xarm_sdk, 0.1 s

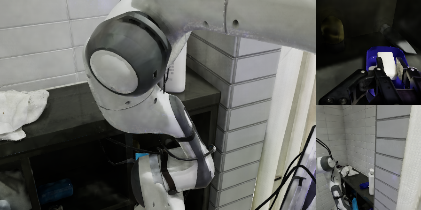R 460 -301 36, 46 -82 -34, -87 -50 1, 26. Camera 73 412 738, 43 -75 -51, -87 -50 0
arm.set_servo_cartesian([459.7, -300.7, 35.8, 178.3, -70.1, -58.7])
arm.set_gripper_position(250)

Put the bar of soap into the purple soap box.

arm.set_servo_cartesian([459.6, -300.4, 37.8, 178.4, -70.1, -59.1])
arm.set_gripper_position(40)
